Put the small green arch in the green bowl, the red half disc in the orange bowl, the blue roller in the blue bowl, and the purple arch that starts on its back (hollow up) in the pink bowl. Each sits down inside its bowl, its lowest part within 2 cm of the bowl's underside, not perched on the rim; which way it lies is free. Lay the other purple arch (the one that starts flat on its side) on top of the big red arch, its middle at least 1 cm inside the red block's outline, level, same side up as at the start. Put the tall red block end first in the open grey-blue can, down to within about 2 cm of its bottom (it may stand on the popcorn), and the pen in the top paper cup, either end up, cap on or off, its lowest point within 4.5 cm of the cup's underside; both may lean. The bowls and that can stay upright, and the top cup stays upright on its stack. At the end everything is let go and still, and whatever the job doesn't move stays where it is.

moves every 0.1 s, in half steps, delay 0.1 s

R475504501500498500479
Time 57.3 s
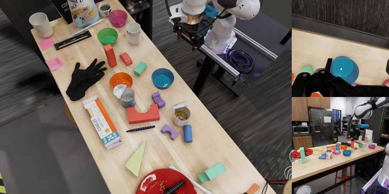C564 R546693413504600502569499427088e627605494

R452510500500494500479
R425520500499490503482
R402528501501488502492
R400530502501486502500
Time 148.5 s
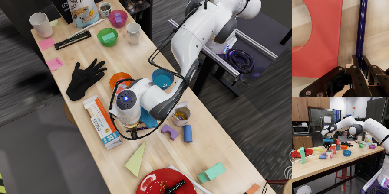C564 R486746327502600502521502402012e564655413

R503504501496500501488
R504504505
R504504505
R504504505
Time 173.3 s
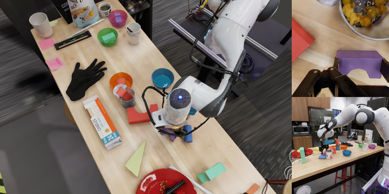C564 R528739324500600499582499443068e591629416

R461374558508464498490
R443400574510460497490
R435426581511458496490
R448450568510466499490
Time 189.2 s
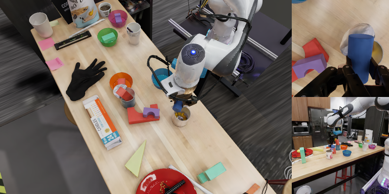C564 R536712348502600500591498458031e595608445

R470492593501526504490
R467496602501528504490
R472494586502524506490
R473496588504524505490
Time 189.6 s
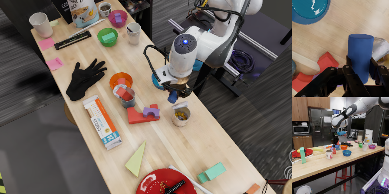C564 R532714359502600499586498449031e595606451

R475498589503526503490
R471504597503528503490
R473500584501524504490
R472504586501524504490
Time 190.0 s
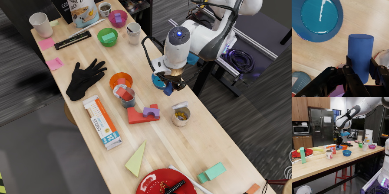C564 R528717370502600500580498440031e595604456

R473506588501524504490
R473510590503526503490
R476506579503522503490
R480510565501516504490
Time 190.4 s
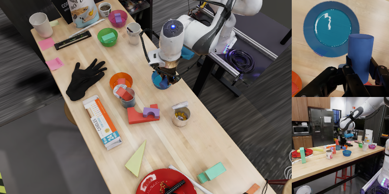C564 R524721381502600500574498433031e595603461

R485512553501512504490
R486512544503508503490
R487510540503506503490
R485506534503504503490
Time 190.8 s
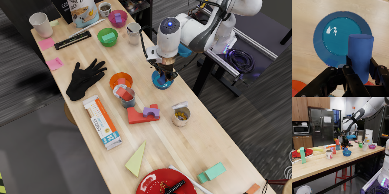C564 R523725388502600499571498429031e595603463

R484502530
R485500528
R483500526
R483502526
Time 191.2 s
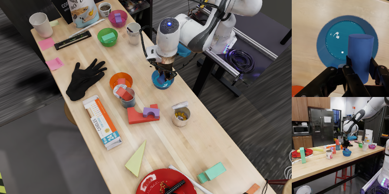C564 R522728390501600499570498428031e594603463

R483502526
R484498522
R484494517
R485490513
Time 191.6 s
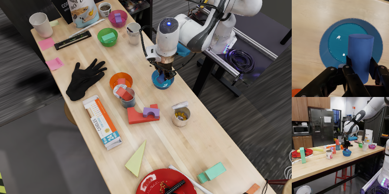C564 R522729392501600499570498428031e594603463

R485490513
R486490510
R491490505
R496490501
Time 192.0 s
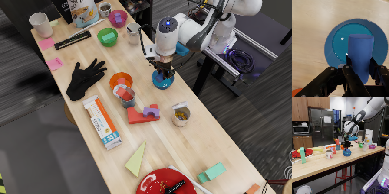C564 R520729394500600500570500428031e594603463

R501490497
R504494499
R506496500
R506498500
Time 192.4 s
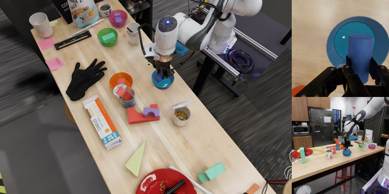C564 R520728394500600500570500429031e594603464

R504498501
hold
hold
hold
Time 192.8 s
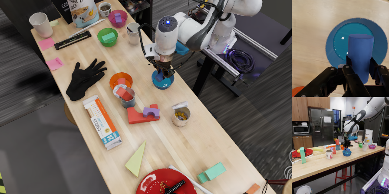C564 R520728394500600500570500429031e594603464

hold
R503520501
R505538503
R505540503
R503550501
R499552496
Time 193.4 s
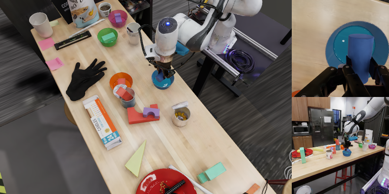C564 R521730395501600502570501429031e594603463

R498552494
R498548492
R498542492
R497538490
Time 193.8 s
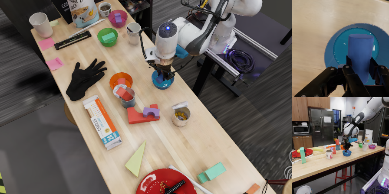C564 R521735395501600503570501428031e593604460

R498536492
R498534492
R498534492494498502490
R498534492494498502490
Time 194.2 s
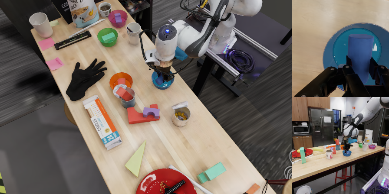C564 R521738395501600503569502428031e592604458

R498528494
R500524494
R500518494
R500516494
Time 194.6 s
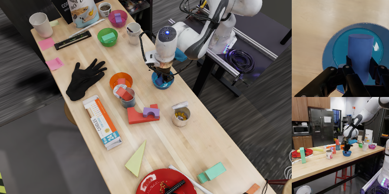C564 R521740395500600503569502428031e591605456

R500516494
R500516494
R501514496
R499510498
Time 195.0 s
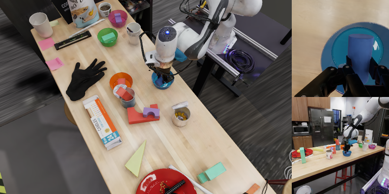C564 R521741395500600501569501428031e591605456

R499506498
hold
hold
hold
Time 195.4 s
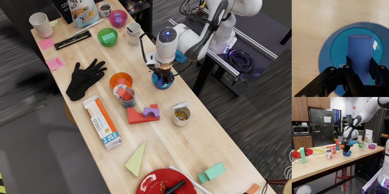C564 R521742394500600500570500429031e591605455

hold
hold
hold
hold
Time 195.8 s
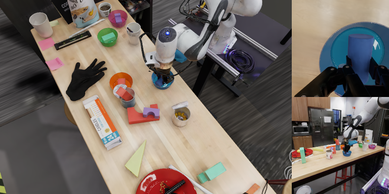C564 R521742394500600500570500428031e591605455

hold
R500498500500500500523
R500498500500500500523
R500498500500500500523
R500498500500500500516
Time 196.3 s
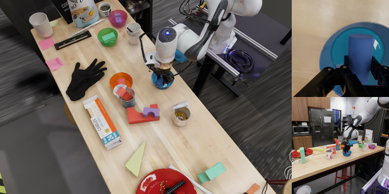C564 R521742394500600500570500428042e591605455

R500498500500500500507
hold
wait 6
R500480500
R500462500
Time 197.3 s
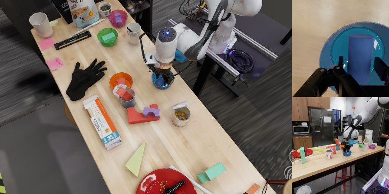C564 R521742394500600500570500428054e591605455

R501432502
R504408505
R504390507
R505380509
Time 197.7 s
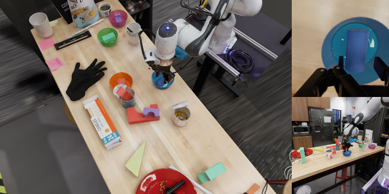C564 R520734393500600499571499430054e593604460

R505392511
R505410511504504499500
R505446511506504500500
R503474510506506500500
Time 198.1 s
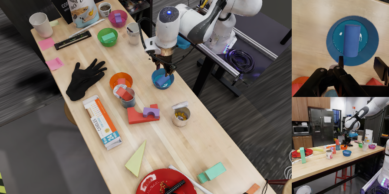C564 R520718393500600497571498430054e597602470

R503496510508506500500
R502504508508506500500
R500506508508504500500
R500504506507504502500
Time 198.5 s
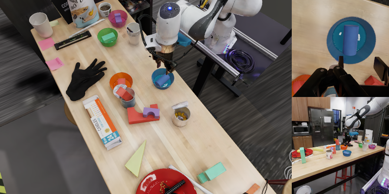C564 R521715393500600497571498430054e598601472

R497504505506504500500
R497504503
R496502501
R496502499
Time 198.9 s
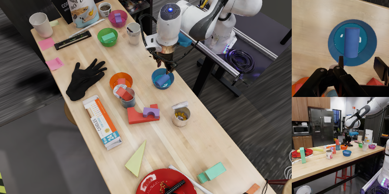C564 R521715394500600500570500428054e598601472

R497502499
hold
hold
hold
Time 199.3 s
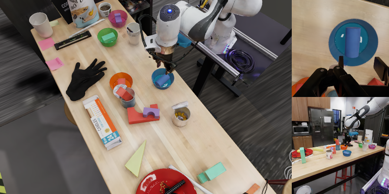C564 R521716394500600501570500428054e597601471

hold
hold
hold
hold
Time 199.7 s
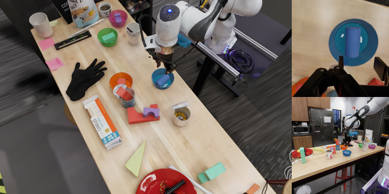C564 R521716394500600501570500428054e597601471

hold
hold
hold
hold
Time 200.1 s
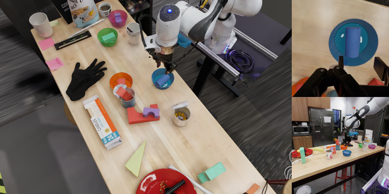C564 R521716394500600501570500428054e597601471

hold
hold
hold
hold
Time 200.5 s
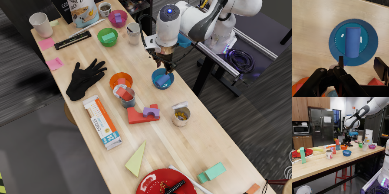C564 R521716394500600501570500428054e597601471

done
